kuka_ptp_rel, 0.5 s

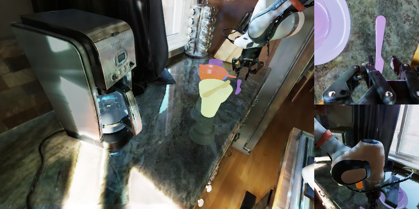R joints -17 1 -18 -140 -6 145 -135, 399 -294 60, 1 -10 -100, -97 -26 1, 35. Camera 256 535 420, 52 -60 -61, -75 -66 1

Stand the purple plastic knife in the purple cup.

PTP_REL {A1 -0.38, A2 0.53, A3 0.23, A4 0.25, A5 0.25, A6 0.28, A7 -0.32}
GRIP(35.5)
